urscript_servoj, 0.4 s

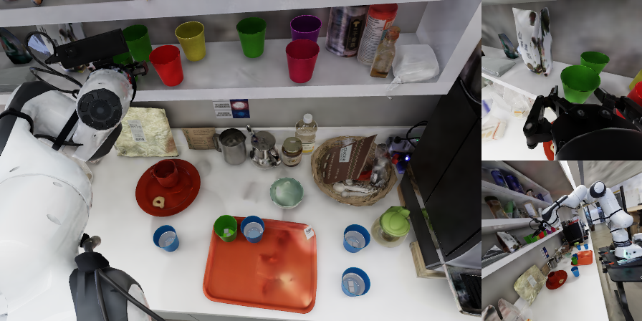R joints 11 12 10 -103 51 180 127, 767 214 539, 84 34 -42, 38 -93 0, 87. Camera 138 -199 1029, 56 12 -82, 7 -99 -11
servoj([0.1996, 0.2118, 0.1717, -1.8048, 0.8830, 3.1475, 2.2186])
rq_move(4)

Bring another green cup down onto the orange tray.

servoj([0.2082, 0.2461, 0.1615, -1.7602, 0.8762, 3.1504, 2.2238])
